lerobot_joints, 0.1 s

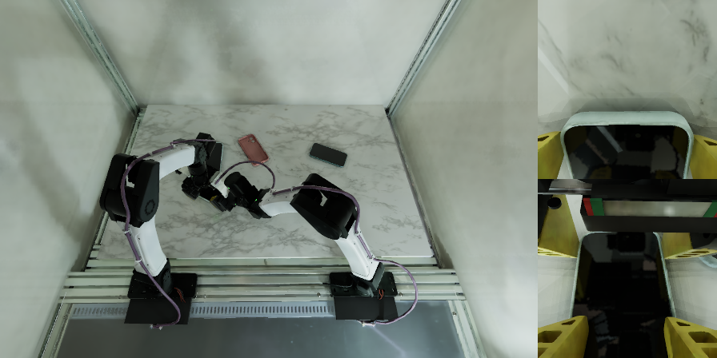R joints 57 127 71 21 -2 -2, 309 165 23, 42 70 -57, 86 -52 0, 48. L joints -14 112 72 -49 -7 -74, 341 230 13, 4 11 -99, 85 -52 -2, 76. Camera -110 -8 851, 50 -1 -87, -1 -100 1
{"right_j1.pos": 56.9, "right_j2.pos": 127.1, "right_j3.pos": 71.0, "right_j4.pos": 21.0, "right_j5.pos": -2.3, "right_j6.pos": -2.0, "right_grip.pos": 52, "left_j1.pos": -14.5, "left_j2.pos": 111.8, "left_j3.pos": 71.9, "left_j4.pos": -48.9, "left_j5.pos": -7.1, "left_j6.pos": -73.9, "left_grip.pos": 81}

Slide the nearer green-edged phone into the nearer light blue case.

{"right_j1.pos": 56.8, "right_j2.pos": 121.8, "right_j3.pos": 70.3, "right_j4.pos": 14.0, "right_j5.pos": -3.1, "right_j6.pos": -2.2, "right_grip.pos": 51, "left_j1.pos": -14.5, "left_j2.pos": 114.1, "left_j3.pos": 70.7, "left_j4.pos": -49.6, "left_j5.pos": -5.4, "left_j6.pos": -73.9, "left_grip.pos": 74}
